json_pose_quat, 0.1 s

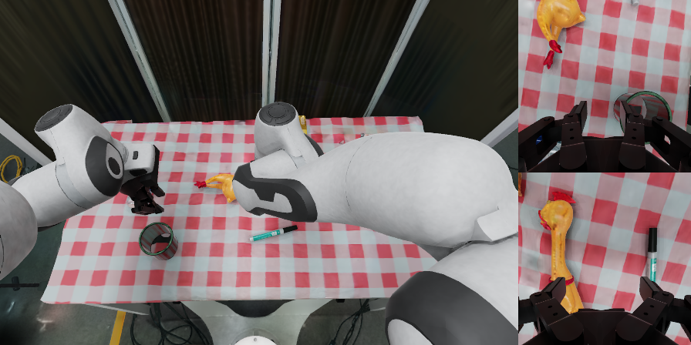R 469 -36 115, 0 0 -100, -97 -24 0, 85. L 410 258 166, -3 -25 -97, -99 -14 7, 40. Camera 106 -9 867, 49 1 -87, 2 -100 0
{"right": {"position": [0.469, -0.036, 0.115], "rotation": [0.001, -0.786, 0.618, 0.000], "gripper": 0.085}, "left": {"position": [0.410, 0.258, 0.166], "rotation": [0.105, 0.752, -0.648, 0.068], "gripper": 0.040}}

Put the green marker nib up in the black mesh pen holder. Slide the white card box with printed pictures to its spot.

{"right": {"position": [0.488, -0.064, 0.112], "rotation": [0.000, -0.794, 0.608, 0.001]}, "left": {"position": [0.408, 0.225, 0.157], "rotation": [0.087, 0.760, -0.642, 0.048]}}
